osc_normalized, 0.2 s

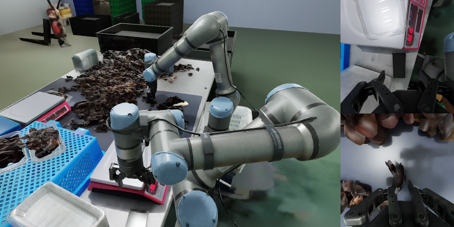R 484 -539 37, 0 0 -100, 0 -100 0, 36. L 225 264 179, 0 0 -100, -98 -21 0, 87. Camera -27 661 800, 25 -79 -56, -95 -30 0

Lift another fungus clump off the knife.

[-0.008, 0.001, 0.099, -0.001, -0.004, 0.001, -0.13, 0.000, 0.000, 0.000, 0.000, 0.000, 0.000, -1.00]
